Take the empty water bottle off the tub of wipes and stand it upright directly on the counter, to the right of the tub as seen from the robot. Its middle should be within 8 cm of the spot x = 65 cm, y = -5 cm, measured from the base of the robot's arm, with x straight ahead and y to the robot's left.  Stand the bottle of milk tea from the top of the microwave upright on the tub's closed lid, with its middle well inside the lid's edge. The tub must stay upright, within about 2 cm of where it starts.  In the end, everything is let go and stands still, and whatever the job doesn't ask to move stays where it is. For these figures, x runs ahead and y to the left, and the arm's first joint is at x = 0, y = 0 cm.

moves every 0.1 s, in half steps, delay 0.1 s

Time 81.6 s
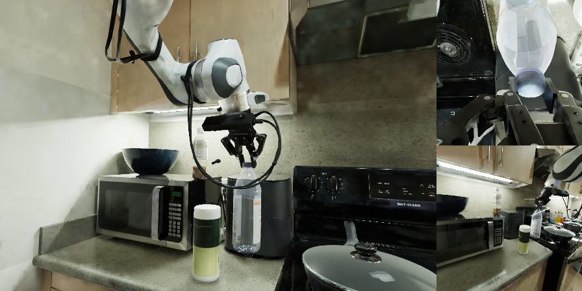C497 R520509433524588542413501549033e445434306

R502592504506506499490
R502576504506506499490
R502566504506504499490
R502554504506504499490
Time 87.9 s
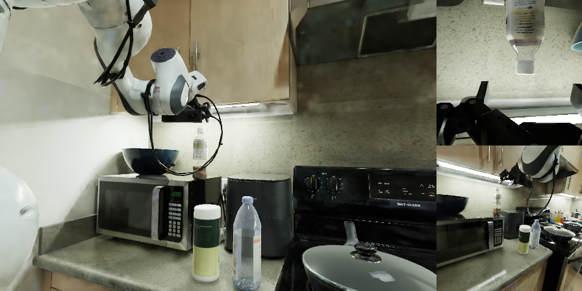C497 R475465488518537591402498520088e442438323

R501500516
R500500514
R500502510
R501500506
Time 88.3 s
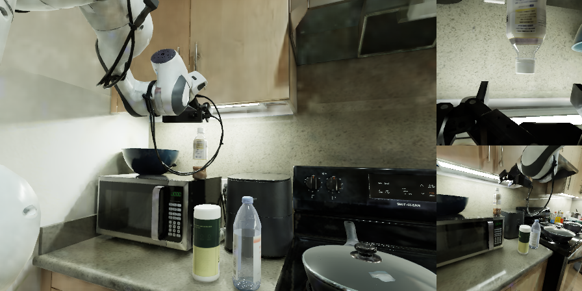C497 R475465490518537591402500519088e442439324

hold
hold
hold
hold
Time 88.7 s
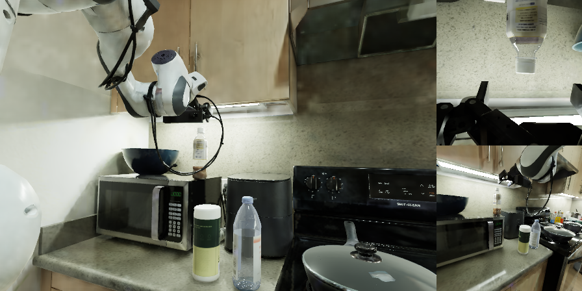C497 R475465491518537591402500519088e443439325

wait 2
R504512522
R507522549
R511530571
R513536588
R511526571
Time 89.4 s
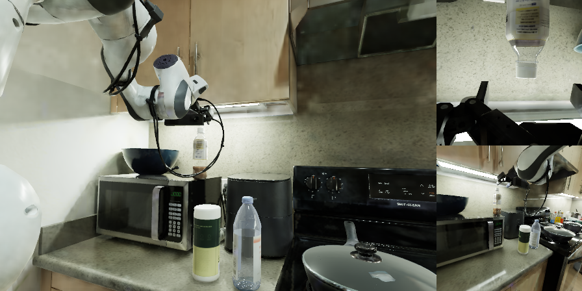C497 R476468495518537591402500519088e443442329

R511520564
R511514557
R508510547
R508508540
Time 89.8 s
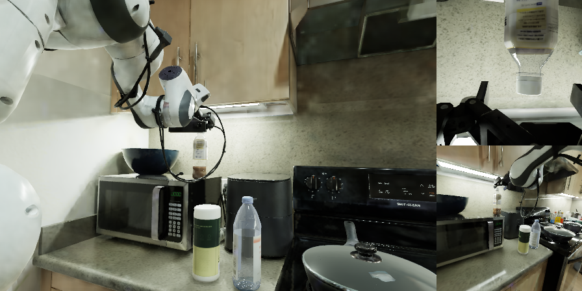C497 R478471504518536591402500519088e445447337

R505506528497500500460
R504504518497500500460
R503502510497500500460
R501502506497500500460
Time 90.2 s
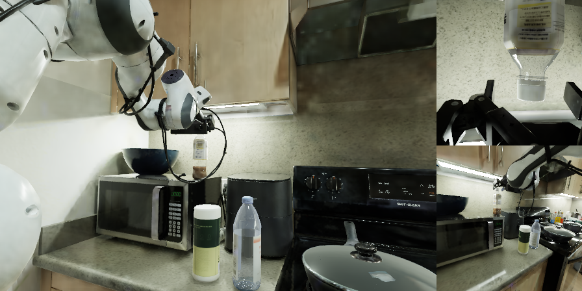C497 R478472508518536592402501519072e446449341

R500502503496500502460
R500504503496500502460
R500502503497500500460
R502502501499500502460
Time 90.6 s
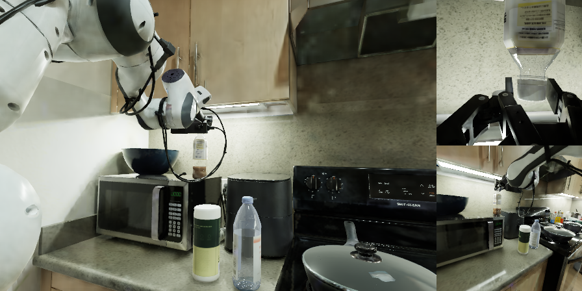C497 R478472508518537591402501519036e446450341

R502502501500500500468
R500502500500500500469
R500502500500500500469
R500502500500500500469
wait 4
R500492500
R500482500
R498466489
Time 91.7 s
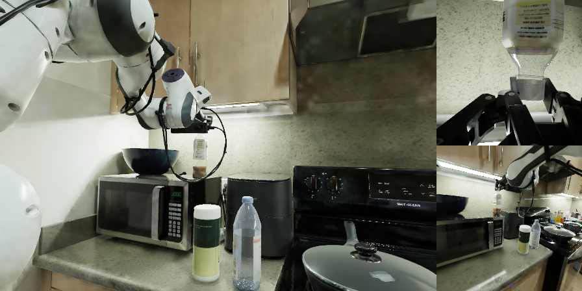C497 R478472508518537591402501519031e446450341

R497448480
R497450480
R497458480
R497470480
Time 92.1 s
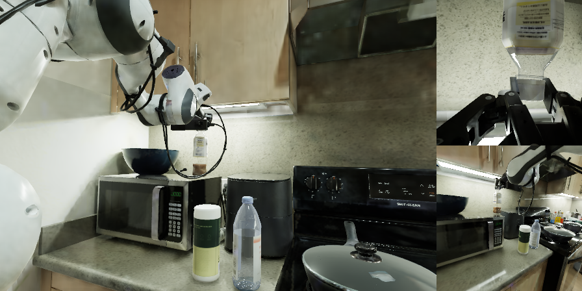C497 R478469508518538591402501519031e446449341

R497478483
R498484486
R498492489
R499500492
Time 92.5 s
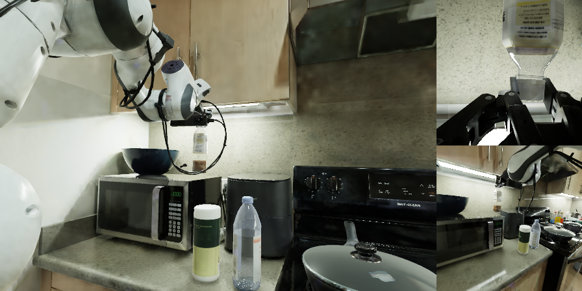C497 R478465507518537591402501519031e445448339

R499504492
R499506494
R500504497
hold
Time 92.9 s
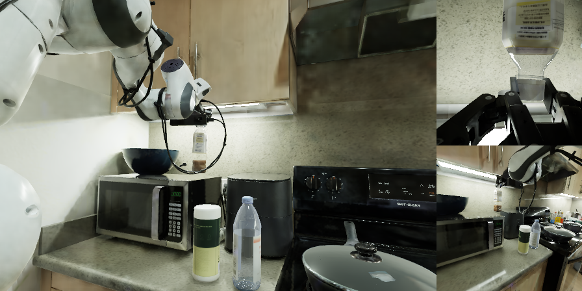C497 R478466506518538591402500519031e445447338

hold
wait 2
R506498475502502501490
R511498446502504501490
R515498420502506501490
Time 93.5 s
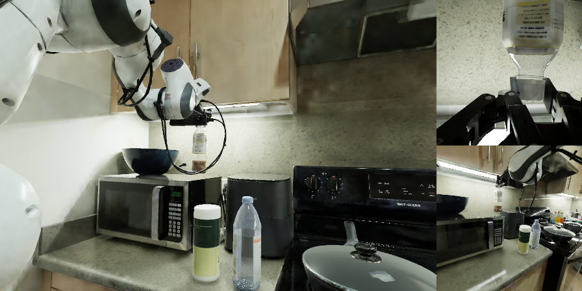C497 R478466505518538591402501519031e445446337

R516496401502508501490
R512498408500506500490
R508500405500506500490
R505502403
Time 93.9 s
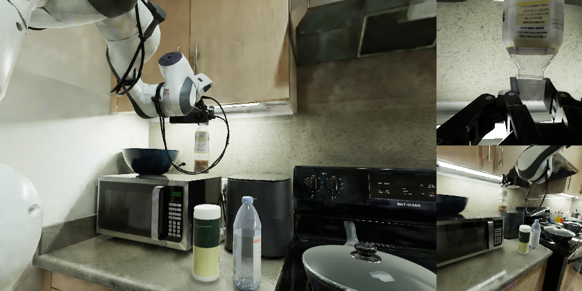C497 R482465493521538590403501523031e444441328

R506502401503506500490
R507500397503506500490
R508500395502506501490
R508498395503506502490
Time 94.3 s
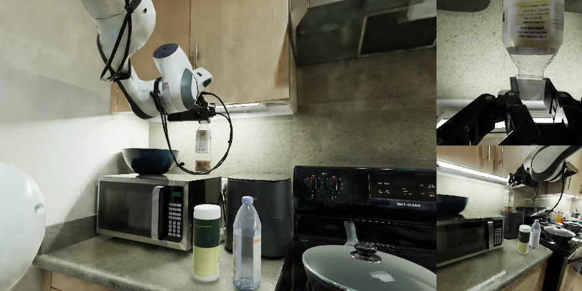C497 R484466480525538589404501526031e442436316

R505496396503506502490
R508496395504506501490
R509496398503506500490
R508508403
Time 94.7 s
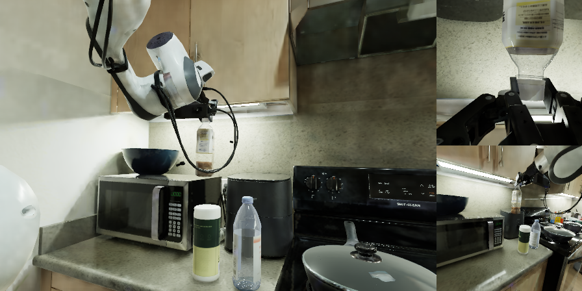C497 R487467464528539588405500530031e441433303

R507522407
R505526420506502499490
R505544437
R505552455
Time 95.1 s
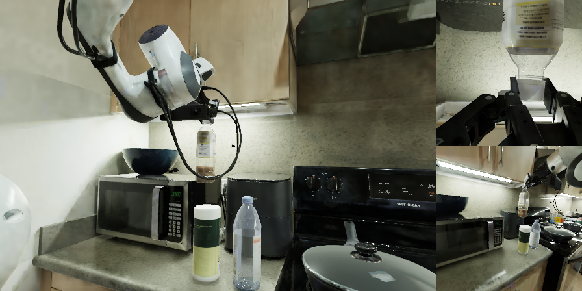C497 R488471451529539587405500532031e438432293

R504544473
R503538490
R503528500
R505522506
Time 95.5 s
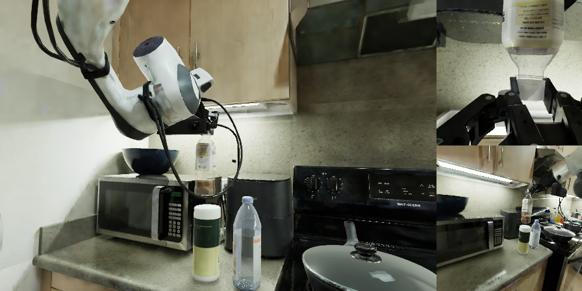C497 R488481445530539587405501532031e435432292

R507510510
R511506515
R512502518
R513502519
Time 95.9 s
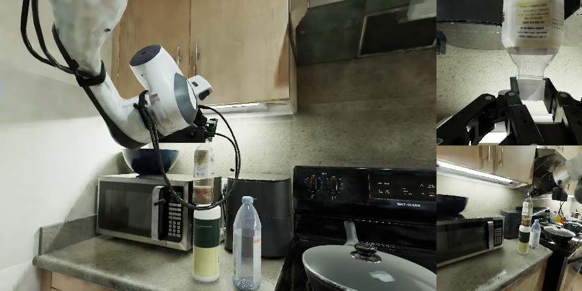C497 R487486443530540587405500532031e433432294

R513502519
R513496519
R513496519
R512502518
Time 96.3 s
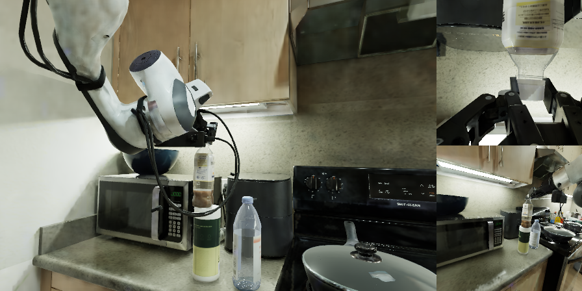C497 R487488443530539587405500532031e433432296

R512502518
R512502518
R512502518
R512502518
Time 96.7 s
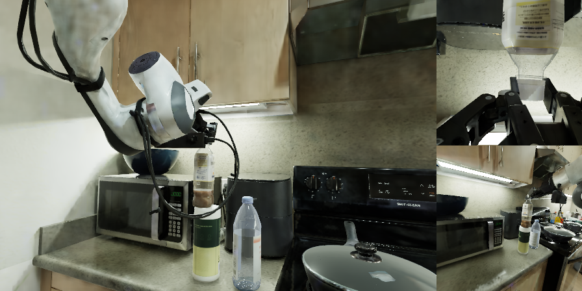C497 R487488444530538588405501532031e432432296

R512502518
R510502514
R508502513
R505502511
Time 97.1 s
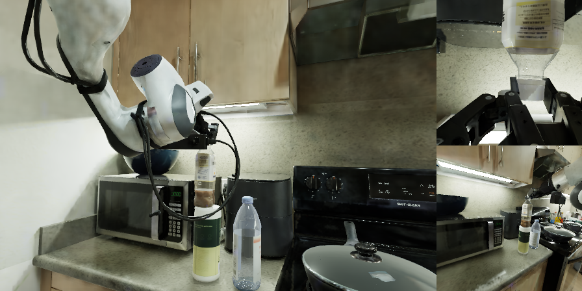C497 R488488445530537588405500532031e433432298

R504502508
R503502507
hold
hold
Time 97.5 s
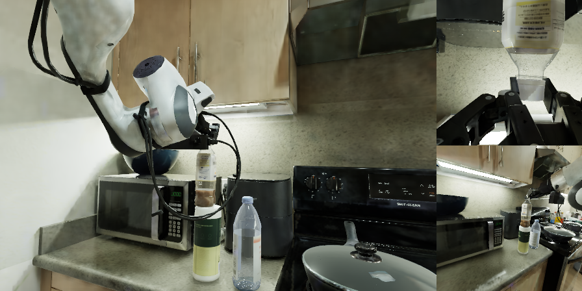C497 R489488446530536588405500532031e434432299

hold
R500502497
R500502497
R500502497497500500531
R500502497497500500531
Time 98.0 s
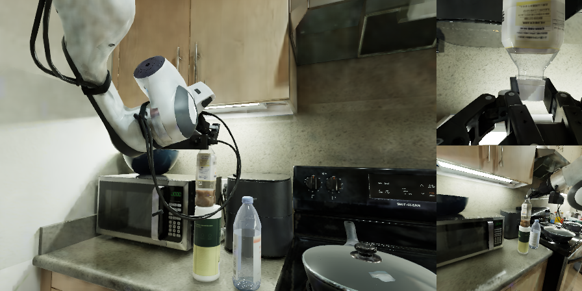C497 R489488446530536588405500532031e434432299

R500502497497500500531
R498496496500500500524
R498490496501500498516
R496486495501500498508
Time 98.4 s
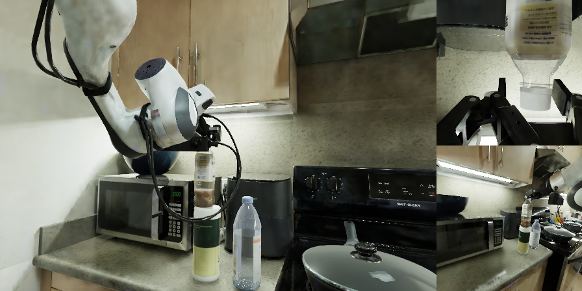C497 R489490446530538588405500532058e435432300

R496486495
R496486495
R497490498
R497494498
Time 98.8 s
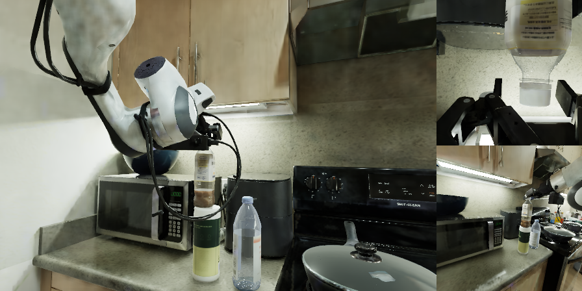C497 R489489446530537588405500532062e434432299

hold
hold
R498504499
R492486477499500502513
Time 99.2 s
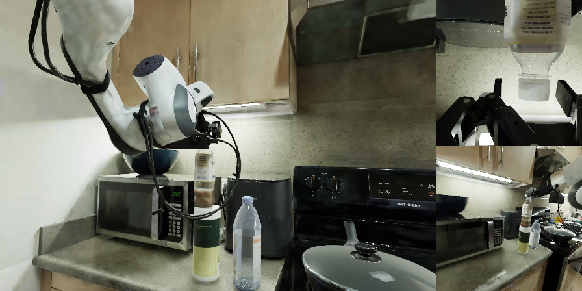C497 R489488446530537588405501532062e434432298

R484470454500500500513
R477448425500502503524
R468434404500502503516
R464432398500502503513
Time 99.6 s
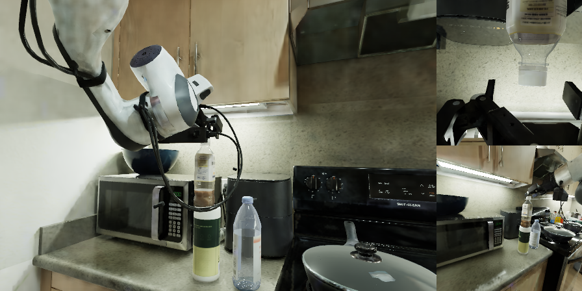C497 R487483441530537588405502531078e433432291

R461438399502502504507
R469462426
R478486455
R486504478
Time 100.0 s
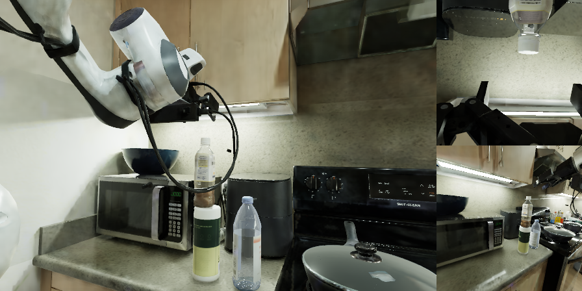C497 R484473429531537588405501532088e430434274

R492510494
R494510501
R495506504
R496504502
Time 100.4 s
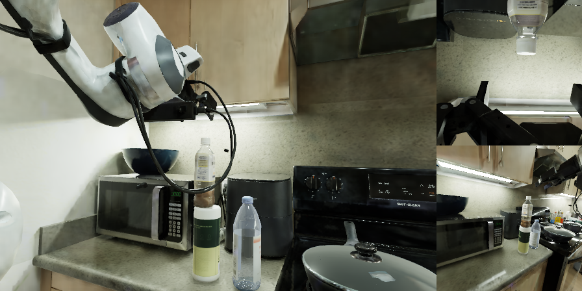C497 R483474427530537588405501532088e430435270

R498502503
hold
hold
hold
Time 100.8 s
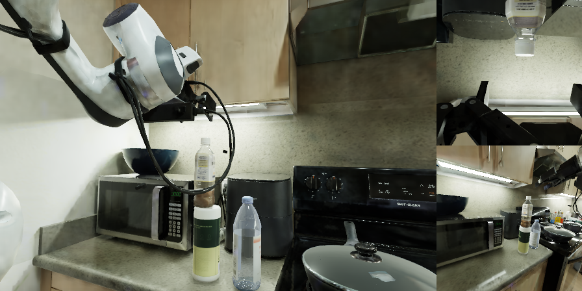C497 R482474427530537588405500532088e430435270

hold
hold
hold
hold
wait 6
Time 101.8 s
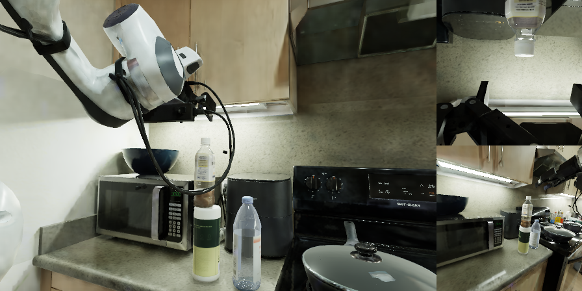C497 R482474427530537588405500532088e430435271

done
